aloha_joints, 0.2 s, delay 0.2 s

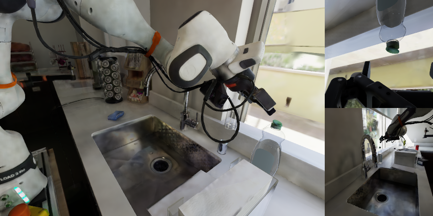R joints -30 22 -5 -104 2 173 0, 668 -462 285, 59 -42 -69, 58 82 0, 89. Camera 153 -600 475, 57 71 -41, 78 -63 0
[-0.529, 0.391, -0.080, -1.810, 0.028, 3.024, -0.006, 1.00]

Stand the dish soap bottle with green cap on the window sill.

[-0.539, 0.409, -0.070, -1.783, 0.039, 3.010, -0.023, 1.00]
